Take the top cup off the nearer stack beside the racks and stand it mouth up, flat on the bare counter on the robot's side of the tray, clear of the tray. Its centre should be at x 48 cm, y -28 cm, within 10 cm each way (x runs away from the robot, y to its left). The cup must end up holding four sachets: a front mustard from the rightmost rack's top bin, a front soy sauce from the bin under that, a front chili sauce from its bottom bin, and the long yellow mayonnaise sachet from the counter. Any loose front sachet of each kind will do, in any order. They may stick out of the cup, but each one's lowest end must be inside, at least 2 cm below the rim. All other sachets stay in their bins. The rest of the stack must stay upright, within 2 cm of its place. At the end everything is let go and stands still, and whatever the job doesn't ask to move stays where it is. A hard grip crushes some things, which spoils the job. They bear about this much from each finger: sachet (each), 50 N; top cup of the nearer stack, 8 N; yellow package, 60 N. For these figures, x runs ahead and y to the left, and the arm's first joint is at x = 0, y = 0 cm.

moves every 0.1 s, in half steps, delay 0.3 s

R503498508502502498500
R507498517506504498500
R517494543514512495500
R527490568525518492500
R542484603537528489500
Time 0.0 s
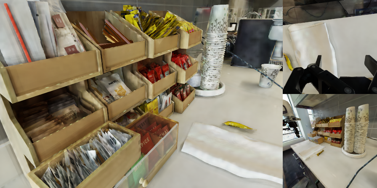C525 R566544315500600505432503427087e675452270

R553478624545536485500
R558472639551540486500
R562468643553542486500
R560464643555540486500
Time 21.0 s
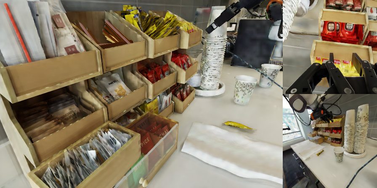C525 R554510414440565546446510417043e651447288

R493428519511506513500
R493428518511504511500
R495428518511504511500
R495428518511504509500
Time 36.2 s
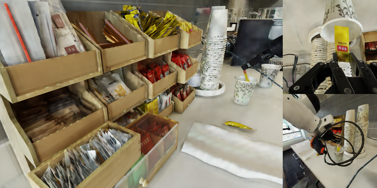C525 R604554429451567555425500434030e651449302

R495530508
R495526510
R493522512
R493520512
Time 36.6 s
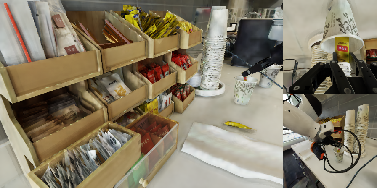C525 R605559428452568555425501434030e650449305

R495522512
R495522512
R495518514
R495512514
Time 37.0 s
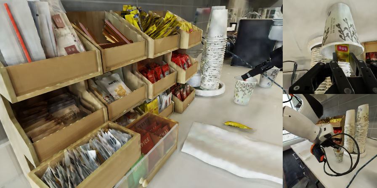C525 R605562427451568555425501434030e649449306

R495508516500502504506
R495506514502502504506
R495504514502502504506
R495504514
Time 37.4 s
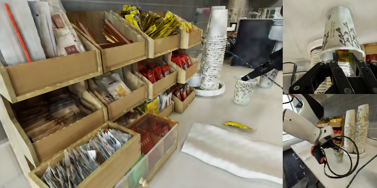C525 R605563427451568555425501433031e648450307

R495506512
R497506510
R498504506
hold
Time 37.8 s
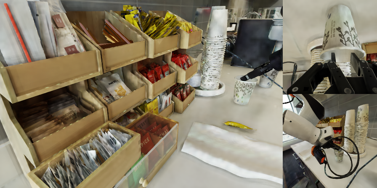C525 R605563429451567556425500434037e648450308

hold
hold
R502498496
R502498496
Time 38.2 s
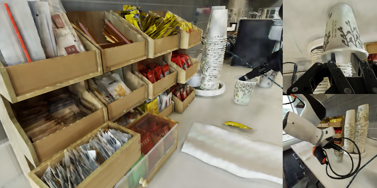C525 R604564430451567556425500434037e647450309

R502498496
R502498496
R502498496
R502498496
R502498496
R502498496
R502498496
R502498496
R500498496
R500498496
R500498496
R500498496
R500498496
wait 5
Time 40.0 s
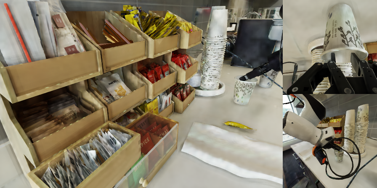C525 R605564429451567556425500434037e648450309

hold
R502472496
R504444494
R503410486500500500517
R500386478500500504517
R472402468503498508514
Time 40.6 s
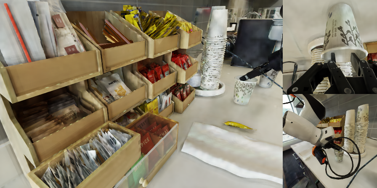C525 R605560429450566556426501433039e650449305

R443428458507494515505
R423458454507490517500
R407476455509488519500
R403482461511486519500
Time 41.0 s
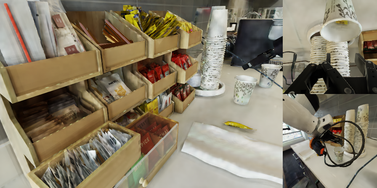C525 R603547427447563557427500431054e653448299

R402482465513484517500
R404480469513484517500
R404478469513484519500
R404476471513484519500
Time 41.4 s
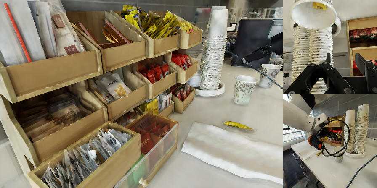C525 R589543421437554556432497427054e655448295

R402476471515484519500
R402476469515484519500
R402480469513484517500
R400488472511484517500
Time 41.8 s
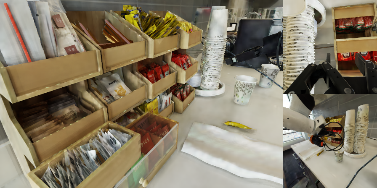C525 R575539416427543553439495421054e654448295

R397496478511486515500
R405504487509488513500
R409518505505492508500
R418528522502494504500
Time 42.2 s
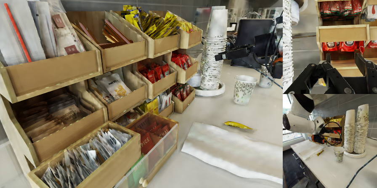C525 R562534411419530550446496416054e653448295

R423532532
R439530532
R445530532
R450528530
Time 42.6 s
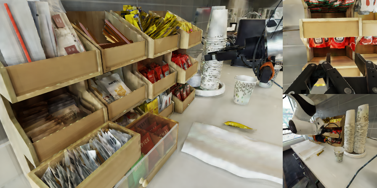C525 R552534409416525548450497413054e650448298

R454526527
R456526525
R458528523
R460528521
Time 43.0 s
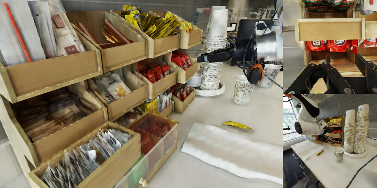C525 R548536412416525547450497413054e646449302

R460526521
R462526519
R467524518
R471522514
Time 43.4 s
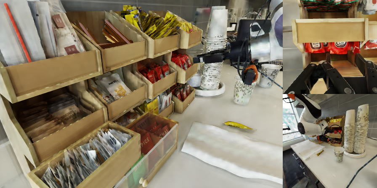C525 R545537414415525547450497413054e644450305

R475520512
R477518510
R479518508
R479518508
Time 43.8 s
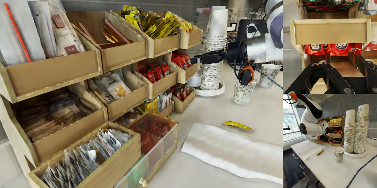C525 R543538415415525547450497413054e642450306

R481518509
R487516507
R494510506
R500504504
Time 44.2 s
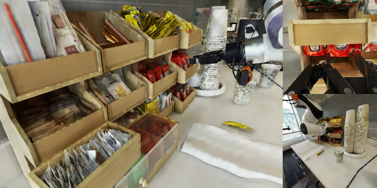C525 R541539415415525547451496413054e641451308

R504498500
R504494498
R504494496
R504496496
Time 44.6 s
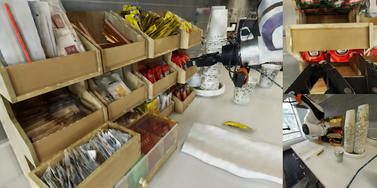C525 R540541416416526547450496413054e640452309

R504496496
R504496496
R504496496
R504496496
R504496496
R504496496
R504498496
R504500496
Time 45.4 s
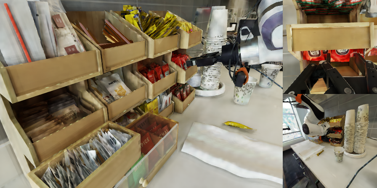C525 R540540416416526547450496413054e640451309

R502502494
R502502496
hold
hold
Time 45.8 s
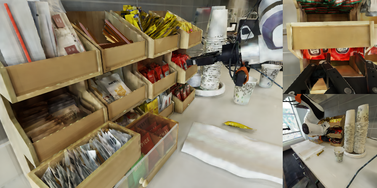C525 R540540416416526547450496413054e640451309

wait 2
R492504505
R483508509
R477510512
R473512516
R475514518
R474514522
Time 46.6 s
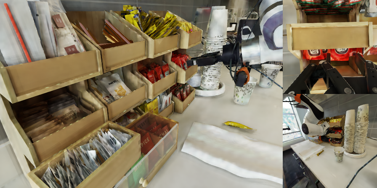C525 R540540416416526547450496413054e640451309

R472516526
R474514528
R474514530
R478514530
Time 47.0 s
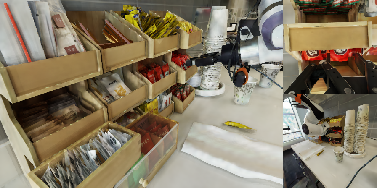C525 R539541416416526547450496413054e639452310

R480514531
R482512529
R482512527
R484512525
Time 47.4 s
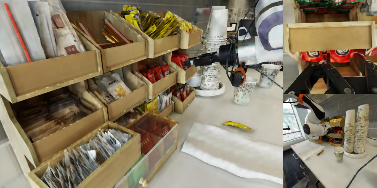C525 R538541417416526547450496413054e639452311

R486512523
R486512521
R486512521
R489512519
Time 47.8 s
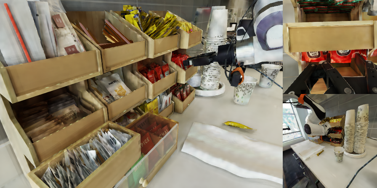C525 R538541418416526547450496413054e638453312

R493510516
R497506510
R500502504
hold
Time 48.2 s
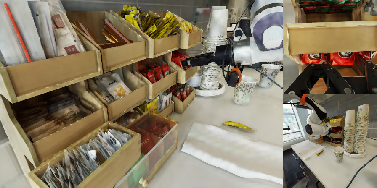C525 R536542420416526547450496413054e637453313

R504498498
R504498496
R504498496
R504498496
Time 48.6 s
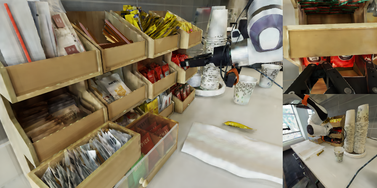C525 R536543421416526547450496413054e636454314

R502498496
R502496496
R502496496
R502496496
R502496496
R502496496
R502496496
R500498494
R500500494
R500500494
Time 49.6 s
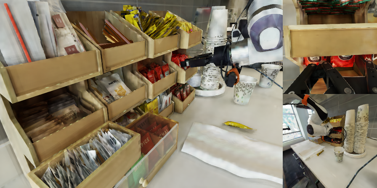C525 R536542421416526547450497413054e636454314

R500502494
R500502494
R500502496
hold
hold
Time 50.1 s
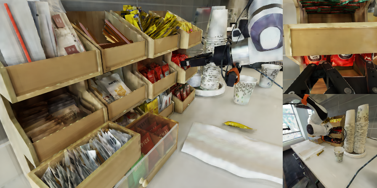C525 R536542421416526547450497413054e636454314

hold
hold
R498498498500502502489
R498498498500502502489
R498498500500502502492
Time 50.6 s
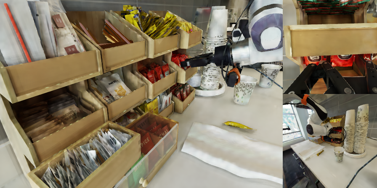C525 R536542421416526547450496413053e636454314

hold
hold
hold
hold
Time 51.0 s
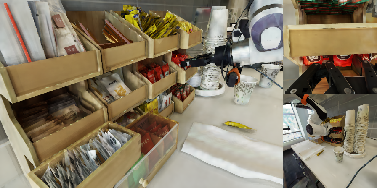C525 R536542420416526547450496413044e636454314

hold
hold
hold
hold
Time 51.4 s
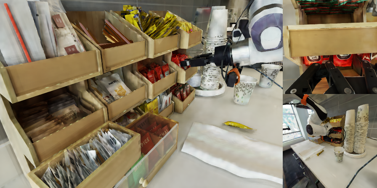C525 R536542421416526548449495414044e636454314

hold
hold
hold
hold
R500480500
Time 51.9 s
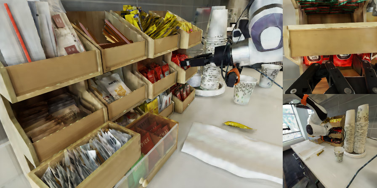C525 R536542421416526548449496414044e636454314

R500460500
R500446498
R500438496
R500450494
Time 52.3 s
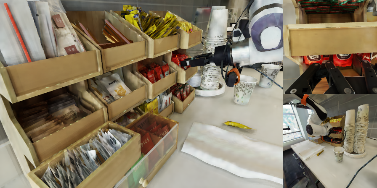C525 R536540421416525548449496414044e637453312

R500464494494498496500
R502482494494498496500
R504494494494498496500
R511502491494498498500
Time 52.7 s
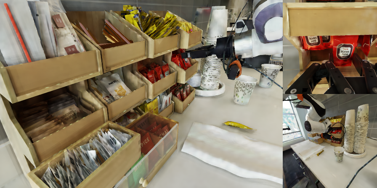C525 R536532420416523549449498414044e639452310

R519506485492498497500
R538506475492498495500
R557506466492498495500
R579504460489500491500
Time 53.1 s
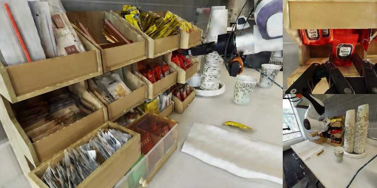C525 R537532420416524549449498414045e640451308

R595504457487500487500
R583500464489500489500
R583504484491504491500
R588512503490508493500
